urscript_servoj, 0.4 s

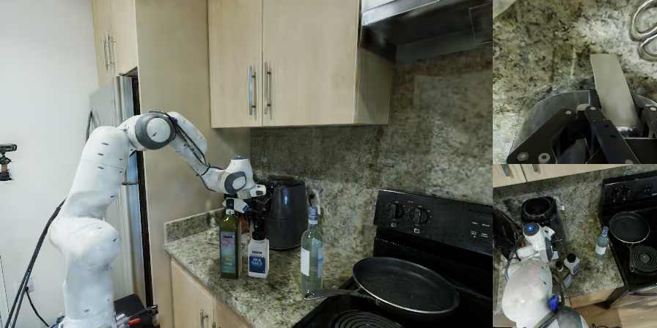R joints 17 20 -8 -114 2 147 4, 658 94 116, 20 0 -98, -4 100 -1, 32. Camera -33 -740 562, 61 78 -13, 79 -62 -1
servoj([0.2900, 0.3523, -0.1471, -1.9890, 0.0297, 2.5648, 0.0682])
rq_move(163)

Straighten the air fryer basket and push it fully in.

servoj([0.2962, 0.3413, -0.1517, -2.0124, 0.0243, 2.6039, 0.0829])
rq_move(81)
